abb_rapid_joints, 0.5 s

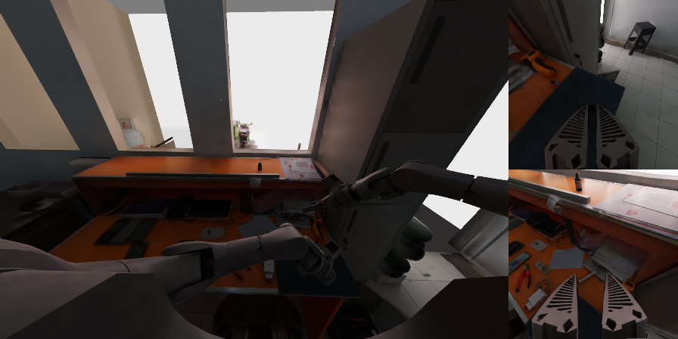R joints -51 -83 -43 -117 77 -44 4, 319 -247 242, 52 37 -77, 57 -82 0, 65. L joints 51 2 76 -88 -55 56 27, 118 -292 62, 28 -51 -81, -88 -48 0, 17. Base. Camera -233 24 735, 89 1 -46, 1 -100 0
T_ROB_R: MoveAbsJ [-50.9,-83.1,-43.0,-117.1,77.3,-44.3,4.5], vmax, fine, tool0;
T_ROB_R: g_MoveTo 65.0;
T_ROB_L: MoveAbsJ [50.7,2.2,76.0,-88.2,-54.7,55.8,27.1], vmax, fine, tool0;
T_ROB_L: g_MoveTo 17.2;
Set_base [0.0,0.0,0.0];

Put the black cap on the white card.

T_ROB_R: g_MoveTo 65.9;
T_ROB_L: MoveAbsJ [55.7,11.2,67.3,-100.6,-60.4,60.4,36.6], vmax, fine, tool0;
T_ROB_L: g_MoveTo 13.0;
Set_base [0.0,0.1,0.0];
